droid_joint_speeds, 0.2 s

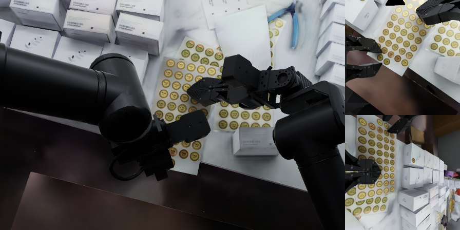R joints -44 -22 45 -78 -3 25 71, 513 33 24, -5 71 -70, 100 8 0, 0. L joints 64 157 48 -110 134 47 27, 336 73 16, 1 0 -100, -82 -58 -1, 30. Camera 232 6 895, 24 7 -97, 27 -96 0

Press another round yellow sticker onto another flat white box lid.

[0.00, 0.00, 0.00, 0.01, 0.00, -0.01, 0.00, 1.00, 0.01, 0.00, 0.00, 0.00, -0.03, -0.01, -0.02, 0.87]
